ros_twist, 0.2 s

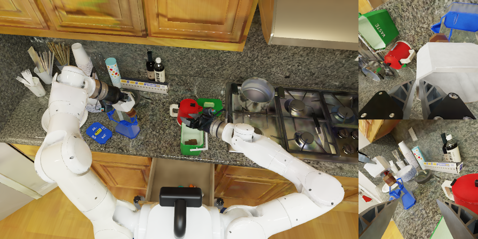R 492 -21 245, 56 76 -33, 60 -65 -46, 59. L 534 251 304, 36 -51 -78, 40 84 -36, 3. Camera -104 6 1113, 55 1 -83, 3 -100 1

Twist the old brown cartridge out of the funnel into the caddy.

right_twist: {linear: {x: -0.072, y: -0.046, z: -0.032}, angular: {x: 0.46, y: -0.01, z: 0.48}}
right_gripper: {position: 0.060}
left_twist: {linear: {x: -0.027, y: -0.065, z: -0.022}, angular: {x: -0.65, y: 0.20, z: 0.02}}
left_gripper: {position: 0.000}
